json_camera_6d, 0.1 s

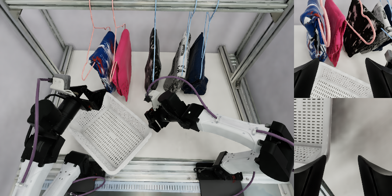R 34 104 791, -59 8 80, 61 -60 51, 60. L -200 -33 635, 37 -78 50, 90 17 -40, 86. Camera 859, -1 -51 -86
{"right": {"position": [0.034, 0.104, 0.791], "rotation": [-0.525, -0.795, -0.304, 0.614, -0.601, 0.512], "gripper": 0.060}, "left": {"position": [-0.200, -0.033, 0.635], "rotation": [-0.225, -0.599, -0.769, 0.901, 0.172, -0.398], "gripper": 0.086}}

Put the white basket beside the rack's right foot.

{"right": {"position": [0.027, 0.099, 0.784], "rotation": [-0.522, -0.789, -0.325, 0.597, -0.609, 0.521], "gripper": 0.060}, "left": {"position": [-0.200, -0.033, 0.635], "rotation": [-0.225, -0.599, -0.769, 0.901, 0.172, -0.398], "gripper": 0.086}}
